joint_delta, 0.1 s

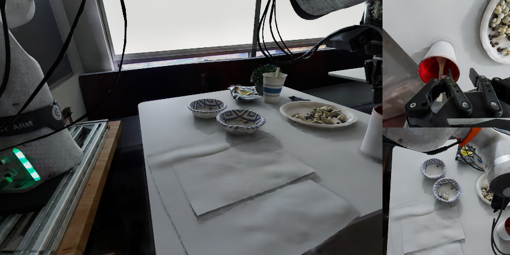R joints 2 48 -9 -77 -2 137 24, 787 -85 117, 20 -14 -97, 43 90 -5, 41. Camera 277 -408 287, 14 88 -46, 98 -18 -6

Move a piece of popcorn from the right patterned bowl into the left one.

R531374512326493521466501
